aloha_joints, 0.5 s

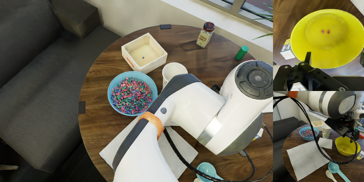R joints -30 19 25 -95 -12 133 7, 729 -111 125, 33 -5 -94, 16 99 0, 87. Camera 353 -57 742, 35 29 -89, 65 -76 1
[-0.531, 0.339, 0.436, -1.656, -0.208, 2.321, 0.114, 1.00]

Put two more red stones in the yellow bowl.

done
